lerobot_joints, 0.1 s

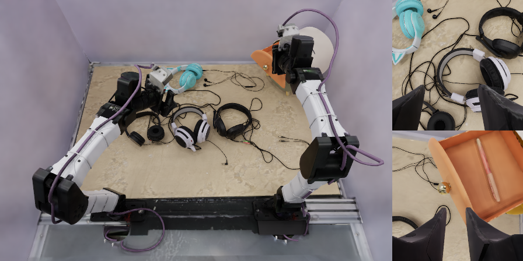R joints 1 94 90 -23 -1 -9, 491 -296 286, 89 4 -46, 11 -99 13, 24. L joints -22 74 64 -17 20 10, 348 109 255, 64 -63 -43, -70 -71 0, 63. Camera -161 15 954, 48 0 -88, -1 -100 0
{"right_j1.pos": 0.9, "right_j2.pos": 93.6, "right_j3.pos": 89.5, "right_j4.pos": -22.5, "right_j5.pos": -1.3, "right_j6.pos": -9.3, "right_grip.pos": 26, "left_j1.pos": -21.7, "left_j2.pos": 73.9, "left_j3.pos": 64.0, "left_j4.pos": -16.9, "left_j5.pos": 20.0, "left_j6.pos": 10.3, "left_grip.pos": 71}

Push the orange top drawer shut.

{"right_j1.pos": 6.9, "right_j2.pos": 86.0, "right_j3.pos": 77.5, "right_j4.pos": -13.4, "right_j5.pos": 14.1, "right_j6.pos": -1.2, "right_grip.pos": 27, "left_j1.pos": -21.7, "left_j2.pos": 73.9, "left_j3.pos": 64.0, "left_j4.pos": -16.9, "left_j5.pos": 20.0, "left_j6.pos": 10.3, "left_grip.pos": 70}
